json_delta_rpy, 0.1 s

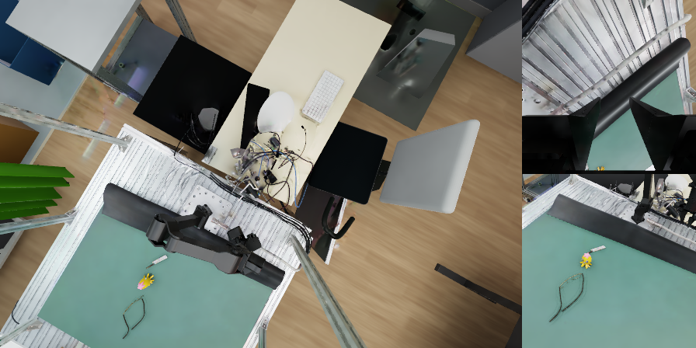R 242 96 141, 23 -9 -97, 96 -16 25, 43. Camera 42 332 969, -4 3 -100, 58 81 0

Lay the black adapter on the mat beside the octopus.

{"arm": {"position": {"x": -7.1, "y": 15.2, "z": 0.1}, "rotation": {"roll": -1.0, "pitch": 1.1, "yaw": 6.9}}}
